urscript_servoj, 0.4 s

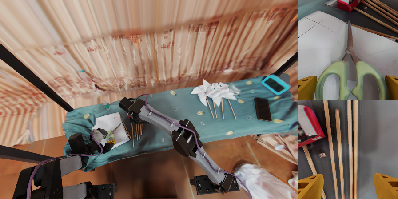R joints 48 146 131 -69 9 55, 361 58 40, 18 -2 -98, -13 -99 0, 57. L joints 12 89 14 26 44 38, 279 251 26, 60 -59 -55, -69 -73 3, 75. Camera 46 20 835, 50 -3 -87, -8 -100 -1
servoj([0.8392, 2.5403, 2.2844, -1.2100, 0.1515, 0.9676]) # right
rq_move(99) # right
servoj([0.2127, 1.5559, 0.2405, 0.4500, 0.7715, 0.6588]) # left
rq_move(48) # left

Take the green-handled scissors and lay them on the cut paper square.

servoj([0.8387, 2.5899, 2.2395, -1.1360, 0.1107, 0.9588]) # right
rq_move(100) # right
servoj([0.2131, 1.5874, 0.2401, 0.5080, 0.7712, 0.6600]) # left
rq_move(102) # left
